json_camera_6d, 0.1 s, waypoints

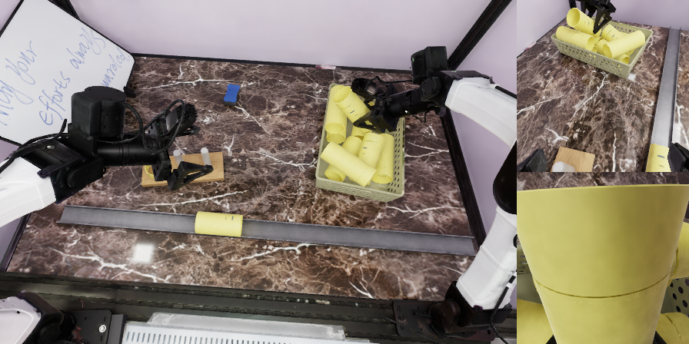R 269 -148 784, -59 7 80, 38 -85 36, 52. L -115 -45 588, 83 -4 56, 34 84 -43, 90. Camera 724, 2 -46 -89
{"right": {"position": [0.269, -0.148, 0.784], "rotation": [-0.710, -0.516, -0.479, 0.379, -0.854, 0.357], "gripper": 0.052}, "left": {"position": [-0.115, -0.045, 0.588], "rotation": [0.453, -0.547, -0.704, 0.337, 0.836, -0.433], "gripper": 0.090}}

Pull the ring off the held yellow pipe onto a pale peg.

{"right": {"position": [0.269, -0.158, 0.767], "rotation": [-0.708, -0.517, -0.480, 0.379, -0.853, 0.359], "gripper": 0.012}, "left": {"position": [-0.115, -0.044, 0.588], "rotation": [0.456, -0.545, -0.703, 0.333, 0.837, -0.434], "gripper": 0.091}}
